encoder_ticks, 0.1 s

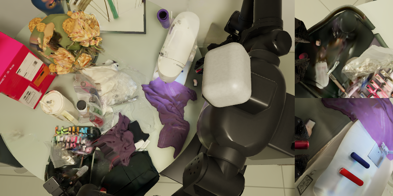R joints 60 -113 30 -122 -47 -31 -26, 163 -292 64, 41 44 -79, 73 -69 -1, 24. L joints -19 38 5 -77 -27 53 -72, 474 512 73, 34 -18 -92, -43 -90 2, 28. Camera 192 287 1258, 12 -26 -96, -90 -43 0
2732,760,2390,658,1519,1695,1756,24,1831,2483,2102,1175,1745,2648,1228,28

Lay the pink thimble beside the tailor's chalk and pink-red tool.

2730,748,2386,657,1510,1706,1760,8,1818,2485,2096,1192,1745,2640,1231,27
